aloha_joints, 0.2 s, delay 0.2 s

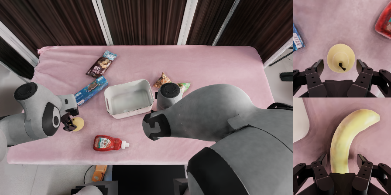R joints 26 12 -6 -154 4 165 -29, 384 -118 21, -1 0 -100, 1 -100 0, 62. L joints 9 -8 4 -161 3 153 36, 364 336 98, 0 1 -100, -94 -35 0, 65. Camera 136 -40 864, 40 1 -92, -3 -100 -3
[0.161, -0.136, 0.076, -2.807, 0.044, 2.670, 0.629, 0.76, 0.448, 0.204, -0.102, -2.684, 0.076, 2.875, -0.513, 0.73]

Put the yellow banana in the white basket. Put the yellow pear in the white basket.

[0.157, -0.127, 0.078, -2.807, 0.026, 2.677, 0.633, 0.29, 0.456, 0.204, -0.100, -2.678, 0.072, 2.875, -0.500, 0.26]
